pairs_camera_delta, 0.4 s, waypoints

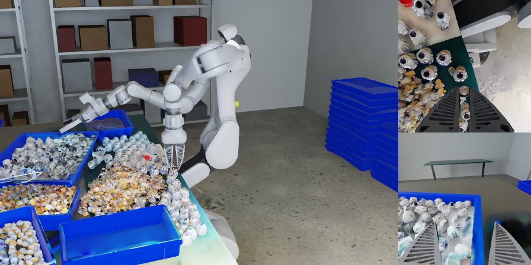R -683 -29 2114, -87 49 0, -17 -31 94, 119. L -103 144 1787, 1 94 34, 100 -2 2, 20. Base. Camera 816, 0 -94 -34

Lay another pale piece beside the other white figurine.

R: position x=+0 y=+0 z=+0 grip=-1 | L: position x=-6 y=-6 z=-2 rotation rx=-0.2 ry=-0.1 rz=+0.8 grip=-4 | base forward=+0 left=+1 turn_left=+0.1
